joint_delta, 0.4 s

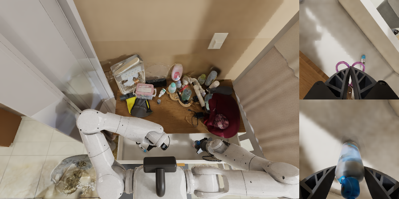R joints -85 23 30 -133 -114 -16 0, 222 -308 -111, 26 23 -94, -66 75 0, 46. L joints -28 -68 19 -132 -50 54 -49, 203 7 36, 0 -1 -100, -76 65 -1, 9. Camera 48 26 1031, 43 2 -90, 0 -100 -2

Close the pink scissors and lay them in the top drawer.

R496492499505496493502517 L495479537486452497572491
